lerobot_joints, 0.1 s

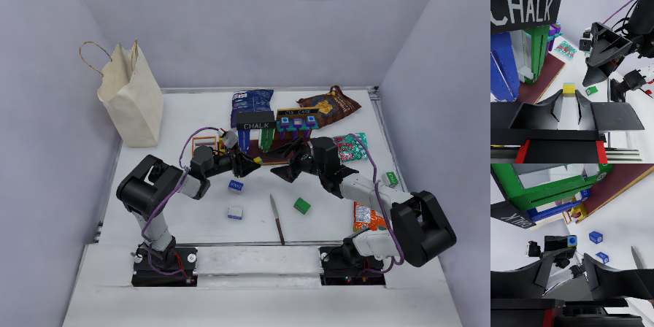R joints 26 75 33 14 -23 85, 283 -52 166, 55 72 -44, -36 -27 -89, 66. L joints -29 102 31 69 40 -25, 297 5 139, 37 -93 -4, -83 -34 44, 24. Camera -171 40 954, 49 0 -87, -1 -100 0
{"right_j1.pos": 26.0, "right_j2.pos": 75.0, "right_j3.pos": 33.3, "right_j4.pos": 14.0, "right_j5.pos": -23.3, "right_j6.pos": 85.1, "right_grip.pos": 82, "left_j1.pos": -29.1, "left_j2.pos": 101.7, "left_j3.pos": 30.6, "left_j4.pos": 68.7, "left_j5.pos": 39.5, "left_j6.pos": -24.5, "left_grip.pos": 29}

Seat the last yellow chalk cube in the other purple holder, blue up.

{"right_j1.pos": 25.8, "right_j2.pos": 74.8, "right_j3.pos": 32.5, "right_j4.pos": 14.5, "right_j5.pos": -24.8, "right_j6.pos": 85.1, "right_grip.pos": 82, "left_j1.pos": -29.2, "left_j2.pos": 101.5, "left_j3.pos": 30.7, "left_j4.pos": 70.6, "left_j5.pos": 39.9, "left_j6.pos": -25.1, "left_grip.pos": 11}
